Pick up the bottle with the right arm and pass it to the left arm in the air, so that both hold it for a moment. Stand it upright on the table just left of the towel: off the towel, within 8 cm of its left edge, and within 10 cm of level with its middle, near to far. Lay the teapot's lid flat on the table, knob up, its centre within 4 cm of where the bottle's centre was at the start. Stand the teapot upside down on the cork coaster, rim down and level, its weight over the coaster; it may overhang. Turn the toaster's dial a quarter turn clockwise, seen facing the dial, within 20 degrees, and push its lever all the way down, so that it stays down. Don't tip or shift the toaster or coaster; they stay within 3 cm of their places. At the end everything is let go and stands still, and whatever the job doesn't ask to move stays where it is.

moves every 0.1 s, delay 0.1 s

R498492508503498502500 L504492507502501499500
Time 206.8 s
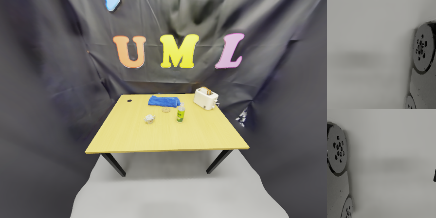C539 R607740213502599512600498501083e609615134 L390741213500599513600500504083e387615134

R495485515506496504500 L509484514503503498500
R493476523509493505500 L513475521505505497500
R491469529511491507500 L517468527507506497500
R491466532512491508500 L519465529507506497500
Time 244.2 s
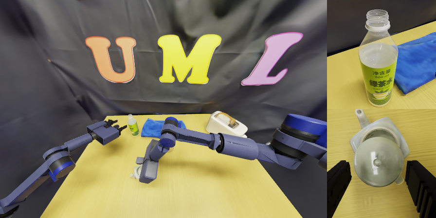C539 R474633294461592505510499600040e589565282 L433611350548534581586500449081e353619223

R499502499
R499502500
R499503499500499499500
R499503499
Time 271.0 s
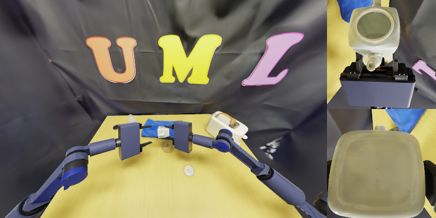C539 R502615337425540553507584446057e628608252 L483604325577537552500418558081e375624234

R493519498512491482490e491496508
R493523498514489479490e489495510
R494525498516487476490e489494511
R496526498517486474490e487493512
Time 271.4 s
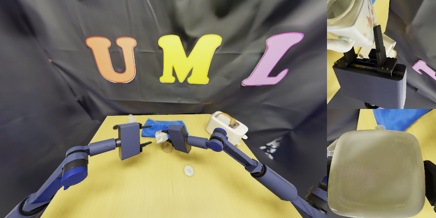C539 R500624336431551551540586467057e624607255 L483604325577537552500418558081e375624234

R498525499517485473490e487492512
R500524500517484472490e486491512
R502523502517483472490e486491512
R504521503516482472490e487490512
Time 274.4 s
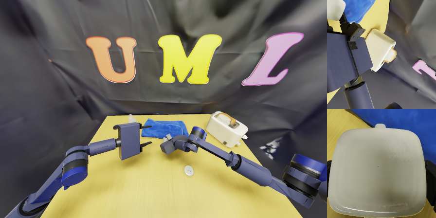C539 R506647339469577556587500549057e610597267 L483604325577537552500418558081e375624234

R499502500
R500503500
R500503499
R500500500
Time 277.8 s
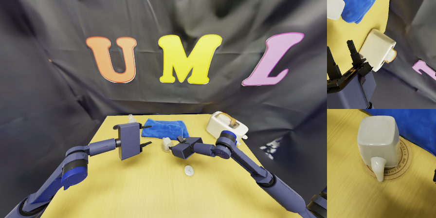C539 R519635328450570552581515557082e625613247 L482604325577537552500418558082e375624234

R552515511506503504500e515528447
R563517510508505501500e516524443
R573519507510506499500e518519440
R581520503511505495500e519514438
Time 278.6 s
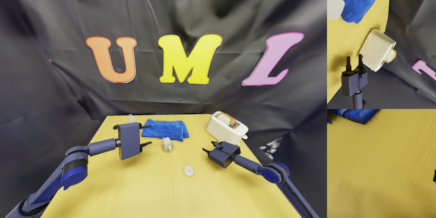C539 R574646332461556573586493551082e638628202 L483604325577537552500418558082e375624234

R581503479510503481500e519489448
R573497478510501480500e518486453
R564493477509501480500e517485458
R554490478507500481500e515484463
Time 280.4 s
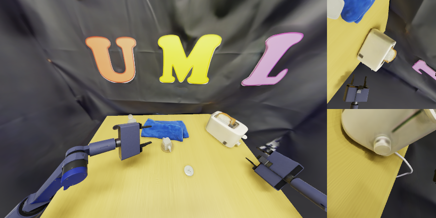C539 R634639315493544589560430539082e654615164 L483604325577537552500418558082e375624234

R501502506
R500502506500499499488
R501504507500499499488
R501503507500500500494
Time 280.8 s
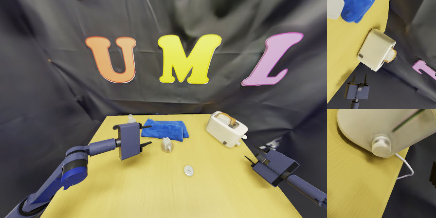C539 R634640318492544589559430540076e655615167 L483604325577537552500418558082e375624234

R501503507
R500503506
R500502505
R501502505
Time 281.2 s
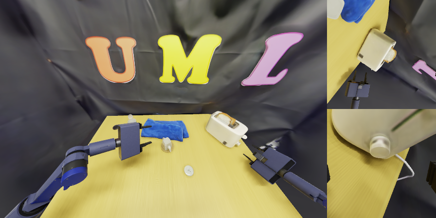C539 R635642321492544589559430540072e656615170 L483604325577537552500418558082e375624234

R501502505
R500502504
R500501503
R501501503
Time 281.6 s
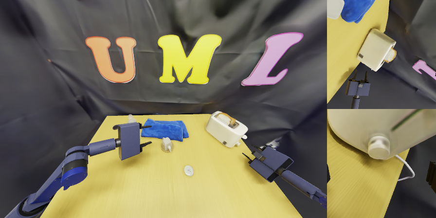C539 R635643323492544589560430540072e656616172 L483604325577537552500418558082e375624234

R501501503
R500501503
R500502502
R500501502
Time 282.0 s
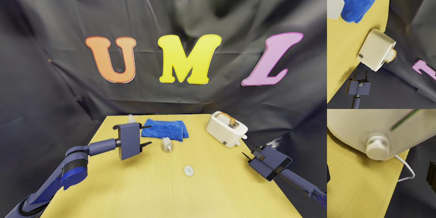C539 R635643324492544589560430540072e656616173 L483604325577537552500418558082e375624234

R500501502500499500500
R500501502e504497503
R500501502
R500501503
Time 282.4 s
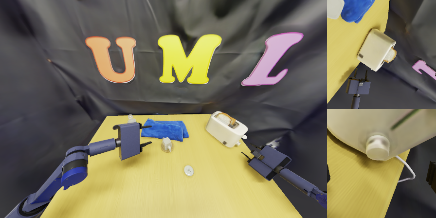C539 R636644325492544589559430540072e657615174 L483604325577537552500418558082e375624234

R500501502
R501501502
R500501502
R500501502
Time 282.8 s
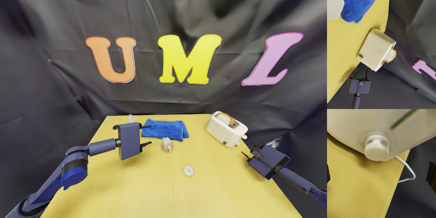C539 R636644326492544589559430540072e657616175 L483604325577537552500418558082e375624234

hold
hold
hold
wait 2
R499503505500500500488
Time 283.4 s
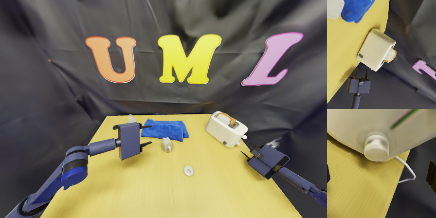C539 R636644326492544589559430540072e657616175 L483604325577537552500418558082e375624234

R497506509500500500488
R497505510500501500494
R498504509
R499502505
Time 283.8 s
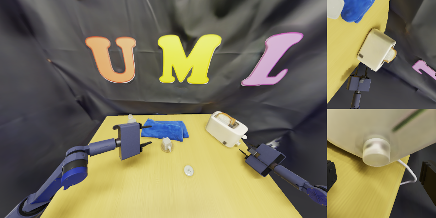C539 R635646330492544589559430540061e655618178 L483604325577537552500418558082e375624234

R499502504500500500492
R499503506500500500492
R499504507
R499503506
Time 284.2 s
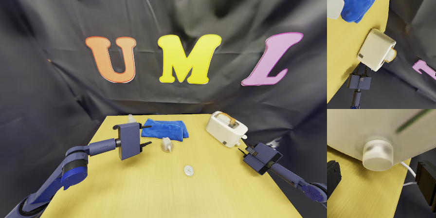C539 R635648332492544589559430540055e654619181 L483604325577537552500418558082e375624234

R499502505
R499502505
R500501503
R500501503
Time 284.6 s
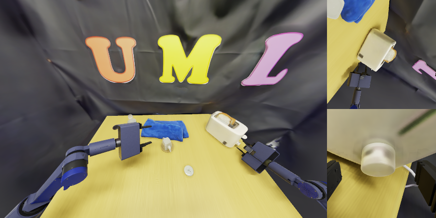C539 R634649334492544589559430540054e654619183 L483604325577537552500418558082e375624234

R499502504
R500502504
R500501503
R499501503
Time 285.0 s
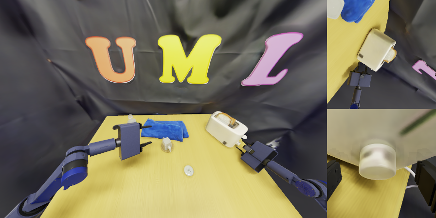C539 R634649336492544589560430540054e653620184 L483604325577537552500418558082e375624234

R500501502
R500501502
R500501502
R500501502
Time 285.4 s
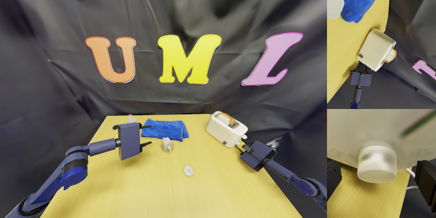C539 R634650337492544589559430540054e653620185 L483604325577537552500418558082e375624234

R500501502
R499500501500500500467
R499500500500500500467
R500500500500500500481
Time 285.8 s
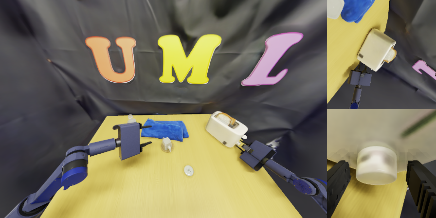C539 R634650337492544589559430540034e653620185 L483604325577537552500418558082e375624234

R500500501500500500494
R500500500500500500494
R500499500501500500494
R500500500497499507504
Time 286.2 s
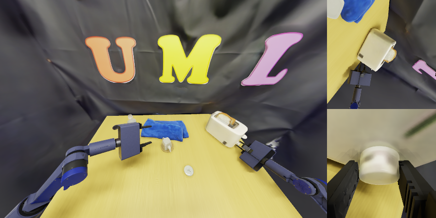C539 R634650337492544589559430540028e654619186 L483604325577537552500418558082e375624234

R500500500493499515500
R500499500492499516500
R500499501492498516500
R500500501492498516500
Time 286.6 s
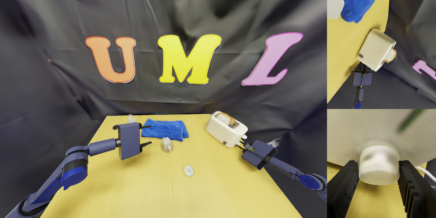C539 R634651337481550584571448547028e661614189 L483604325577537552500418558082e375624234

R500500500492499516500
R500499500492500516500
R500499500492500516500
R500499500491500516500
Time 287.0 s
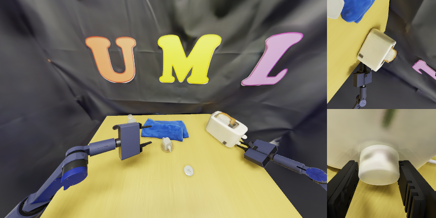C539 R634651337467554578581473553028e665610194 L483604325577537552500418558082e375624234

R500499501491500516500
R501499501491500515500
R501500501490500515500
R500500501490500515500
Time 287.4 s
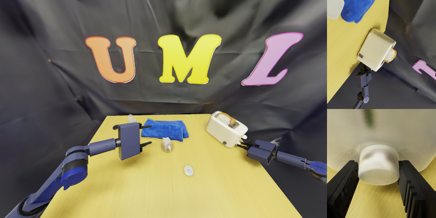C539 R634651337456555571584497555028e666609198 L483604325577537552500418558082e375624234

R500499501490500514500
R500499500490500514500
R500499501489499514500
R500499501489499514500
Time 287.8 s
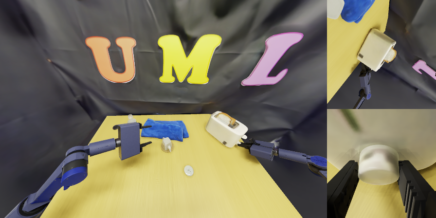C539 R634651337442554561580528552028e666608206 L483604325577537552500418558082e375624234

R500498501489499514500
R500499501488499514500
R500499501489499514500
R500499501489499514500
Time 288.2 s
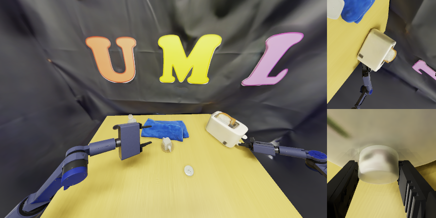C539 R634650336429550550571553546028e664606216 L483604325577537552500418558082e375624234

R500499501488498514500
R500498502494499507500
R500498502
hold
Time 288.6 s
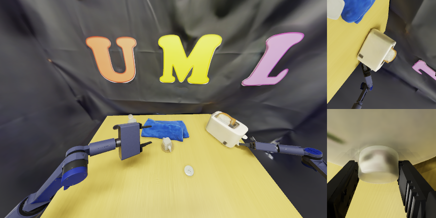C539 R634650336422545543561568540028e662605225 L483604325577537552500418558082e375624234

hold
hold
R500500500500500500525
R500500500500500500525
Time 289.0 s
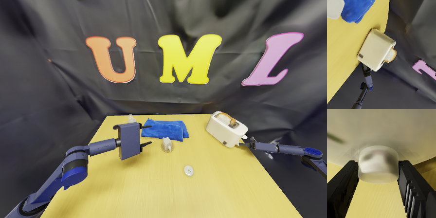C539 R634650336422545543561568540033e662605225 L483604325577537552500418558082e375624234

R500501500500500500514
hold
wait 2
R504497497
R508495495
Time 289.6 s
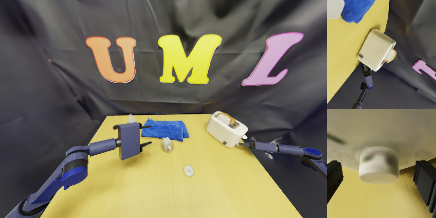C539 R634650336422545543561568540052e662605225 L483604325577537552500418558082e375624234

R511495494
R512494494
R511494494
R507496496
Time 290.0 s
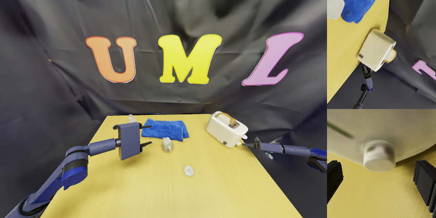C539 R638648334422545543561568540052e664604223 L483604325577537552500418558082e375624234

R502494498506501496492
R499489498512502492492
R499488495513503490487
R499489495513503490490
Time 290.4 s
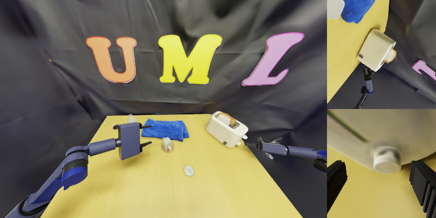C539 R639644333426546550567558546044e666604215 L483604325577537552500418558082e375624234

R499489495513502490487
R499488495513503490489
R499488496513503491486
R500489496513502491489
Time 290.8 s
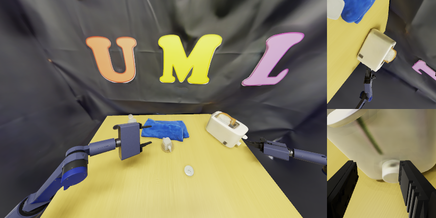C539 R638638332434545561575540553030e668606203 L483604325577537552500418558082e375624234

R499489496514502490486
R499488496514503490489
R498487497513503491491
R497486498513503491495
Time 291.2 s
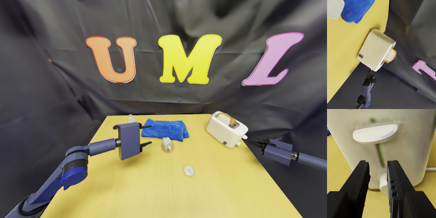C539 R637632330444539573582513556010e665611193 L483604325577537552500418558082e375624234

R490479512509502494492
R482473526504501497494
R488483518
R498496504
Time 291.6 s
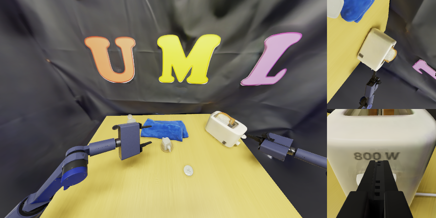C539 R632624339448534578583500556000e665614196 L482605325576537553499418558082e376625232

hold
hold
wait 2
R500506500
R500512500
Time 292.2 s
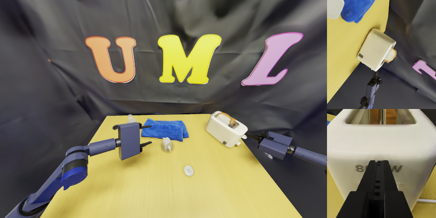C539 R633622337449534579584499554000e664612194 L483604325577537552500418558082e375624234

R500509500
R499509500
R500512500
R500514500
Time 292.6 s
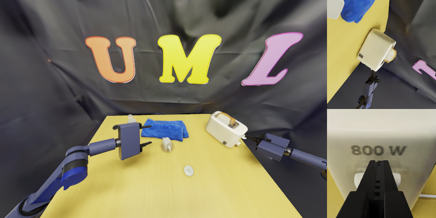C539 R633627337449534579584499554000e661614194 L483604325577537552500418558082e375624234

R500508500
R500508500
R500512500
R500514500
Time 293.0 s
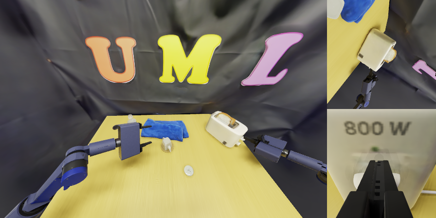C539 R633632337449534579584499554000e659616194 L483604325577537552500418558082e375624234

R500508500
R500508500
R500512500
R499508500
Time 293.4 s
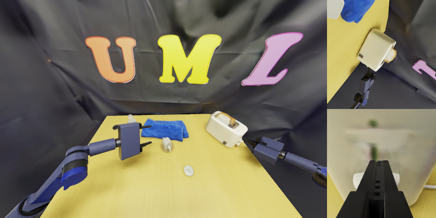C539 R633636337449534579584499554000e657617194 L483604325577537552500418558082e375624234

R500505500
R500506500
R500505500
R500504500
